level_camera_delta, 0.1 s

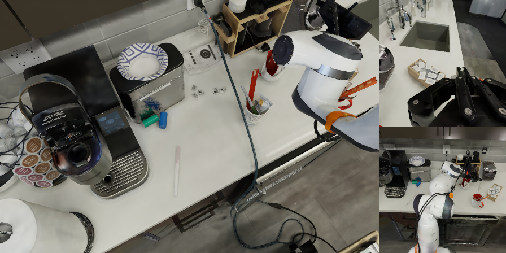R 497 605 559, 83 39 41, 49 -13 -86, 5. Camera 902, 0 90 43, 100 0 0

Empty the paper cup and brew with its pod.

R510507508500503502495
